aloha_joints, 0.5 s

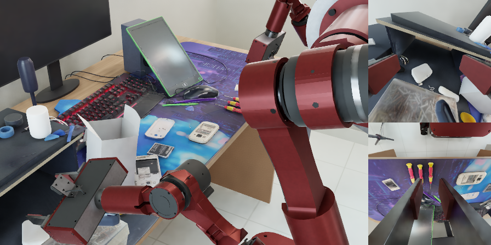R joints 137 -64 -113 -120 52 130 -132, 355 -303 129, 25 7 -96, -1 100 7, 24. L joints -68 -97 104 -140 20 53 -24, 467 432 147, 93 3 -38, 14 -95 28, 92. Camera -88 859 716, 44 -73 -52, -86 -51 0
[-1.192, -1.686, 1.816, -2.450, 0.348, 0.917, -0.421, 0.99, 2.393, -1.125, -1.979, -2.092, 0.901, 2.269, -2.300, 0.26]

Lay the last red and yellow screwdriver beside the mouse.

done
